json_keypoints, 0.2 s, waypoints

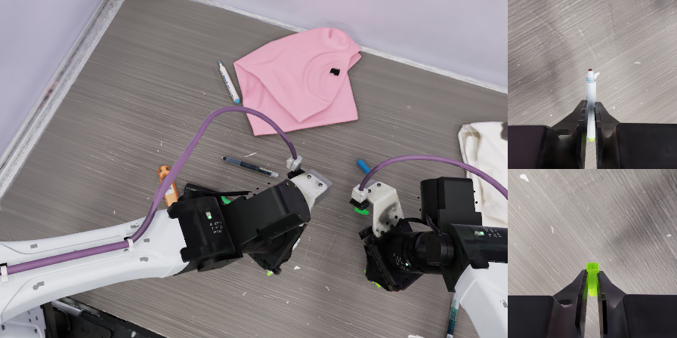R 277 -178 64, 0 40 -92, 78 -58 -25, 11. L 255 -29 80, 32 -45 -83, -40 -86 31, 8. Camera 148 -16 740, 32 12 -94, 34 -94 -1
{"right": {"points": [276.7, -226.2, 174.2, 265.3, -169.4, 67.9, 289.3, -187.3, 60.3]}, "left": {"points": [217.5, 24.9, 180.3, 249.8, -41.1, 84.4, 261.0, -17.3, 75.8]}}

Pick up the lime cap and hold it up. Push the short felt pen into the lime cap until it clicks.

{"right": {"points": [275.4, -219.6, 193.6, 280.0, -155.3, 91.9, 292.1, -169.7, 85.3]}, "left": {"points": [185.8, 2.9, 193.7, 231.2, -72.1, 111.2, 235.7, -55.5, 101.0]}}
